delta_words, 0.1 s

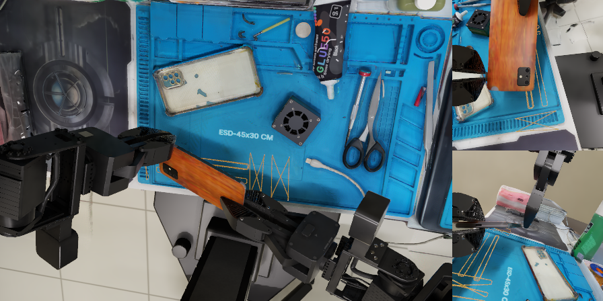R -114 602 -283, -90 34 28, 42 86 29, 8. L -209 612 -195, 35 93 -5, -90 35 25, 4. Camera 702, -18 93 -32, 98 19 0

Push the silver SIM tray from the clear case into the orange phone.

R right 0 close 8 L left 2 down 2 near 5 tipaway 0 close 1
